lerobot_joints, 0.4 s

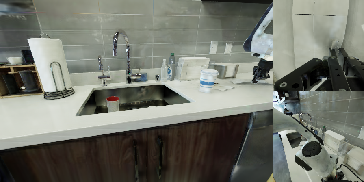R joints -28 25 -24 -118 42 161 -132, 402 -544 24, 28 -27 -92, -66 64 -39, 11. Camera 117 520 231, 85 -42 -32, -46 -89 -4
{"j1.pos": -28.5, "j2.pos": 25.1, "j3.pos": -23.8, "j4.pos": -118.4, "j5.pos": 41.9, "j6.pos": 161.5, "j7.pos": -132.0, "grip.pos": 12}

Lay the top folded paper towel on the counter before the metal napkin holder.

{"j1.pos": -29.7, "j2.pos": 25.7, "j3.pos": -22.4, "j4.pos": -117.8, "j5.pos": 44.1, "j6.pos": 162.6, "j7.pos": -134.4, "grip.pos": 0}
